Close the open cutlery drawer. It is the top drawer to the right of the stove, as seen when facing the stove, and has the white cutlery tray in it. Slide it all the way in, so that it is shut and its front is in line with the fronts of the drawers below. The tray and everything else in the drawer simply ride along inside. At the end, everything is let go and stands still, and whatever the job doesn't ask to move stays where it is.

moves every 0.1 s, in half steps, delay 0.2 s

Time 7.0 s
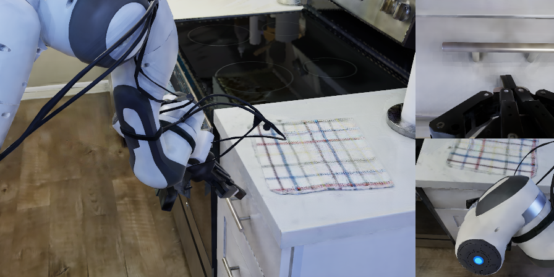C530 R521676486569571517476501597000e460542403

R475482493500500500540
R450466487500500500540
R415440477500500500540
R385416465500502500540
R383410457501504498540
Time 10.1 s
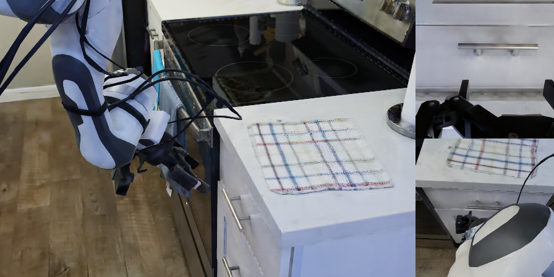C530 R500662481569571517476500597088e445528395

R503500505
R503500503
hold
hold
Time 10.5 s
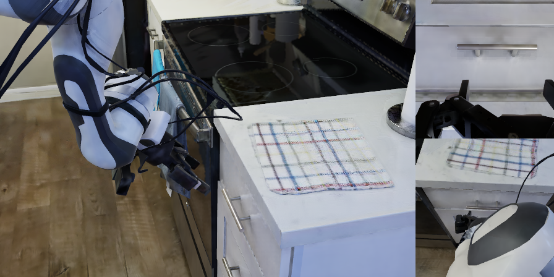C530 R500662481569571517476500597088e445529395

done
